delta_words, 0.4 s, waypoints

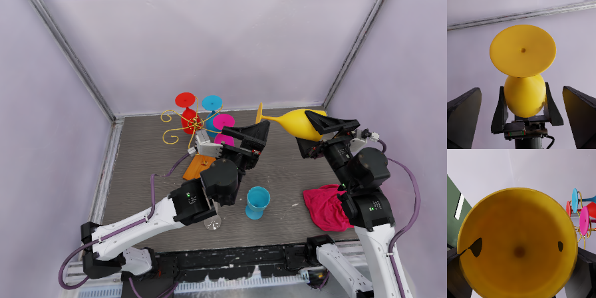R 213 494 385, -30 -5 95, -10 99 2, 79. L 83 486 345, 30 -1 95, 13 -99 -5, 88. Camera 979, -1 85 53, 100 1 0

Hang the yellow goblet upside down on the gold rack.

R right 0 tipaway 0 close 20 L down 1 away 4 tipaway 0
